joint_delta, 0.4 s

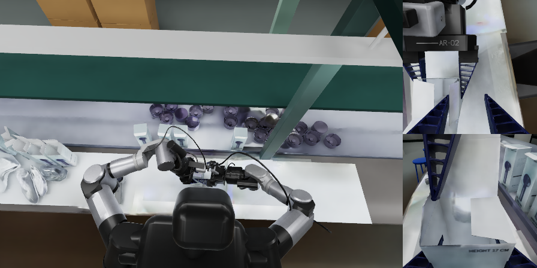R joints -49 -55 71 -87 14 -33 -27, 368 5 137, 13 96 -26, 99 -13 0, 68. L joints -66 53 -50 -113 89 74 116, 320 9 212, -6 -50 -87, -99 12 0, 47. Camera -16 -16 1304, 47 1 -89, 4 -100 1

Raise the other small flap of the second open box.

R500500500501500500500496 L474492517533526524516499
